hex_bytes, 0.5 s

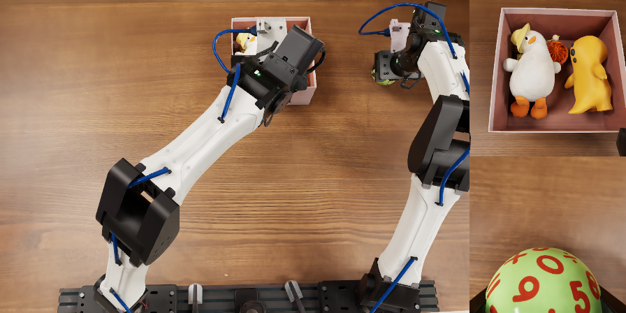R 379 860 497, -2 94 33, 100 0 5, 56. L 68 691 412, 2 73 68, 100 -4 2, 95. Camera 893, 0 95 30, 100 0 0

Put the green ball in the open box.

8DE70654A7FD88B7C0D7263F6A36C280F7F87FA000
